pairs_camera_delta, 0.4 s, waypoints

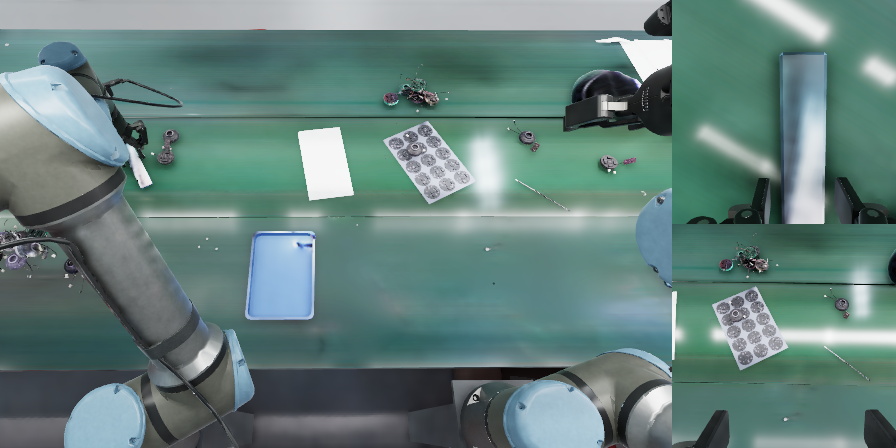R 366 -140 567, -3 -4 100, 100 -2 3, 88. L -519 -168 1033, -2 45 90, 84 -48 25, 46. Camera 872, 1 -45 -89

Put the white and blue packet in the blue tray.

L: position x=+1 y=+3 z=+3 rotation rx=-0.4 ry=+0.5 rz=+0.7 grip=+1
